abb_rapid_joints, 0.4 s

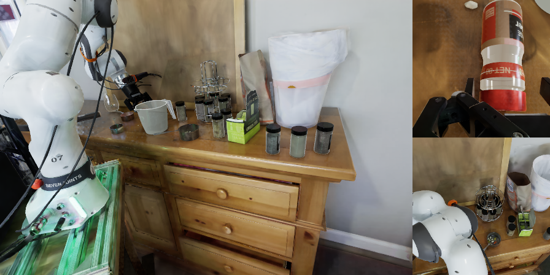R joints 51 38 30 -100 -46 100 -28, 243 511 32, 37 -46 -81, -77 -64 2, 78. Camera 238 -591 373, 24 86 -44, 94 -32 -11
MoveAbsJ [51.0,38.2,29.7,-99.9,-46.1,100.0,-28.4], vmax, fine, tool0;
g_MoveTo 78.3;

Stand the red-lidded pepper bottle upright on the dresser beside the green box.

MoveAbsJ [52.5,39.7,28.7,-98.2,-46.8,98.4,-26.5], vmax, fine, tool0;
g_MoveTo 77.8;
